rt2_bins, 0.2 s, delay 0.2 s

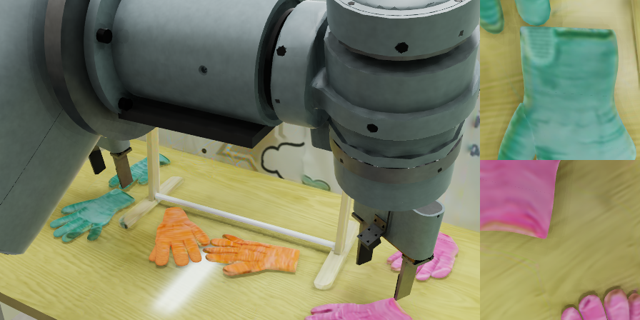R 403 -317 69, 4 2 -100, 54 84 4, 86. L 443 294 70, 17 -3 -99, -19 -98 0, 84. Camera -339 -455 671, 77 42 -48, 48 -88 0

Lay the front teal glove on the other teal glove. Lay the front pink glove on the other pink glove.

0 123 129 129 127 129 124 6 128 128 128 128 128 128 12
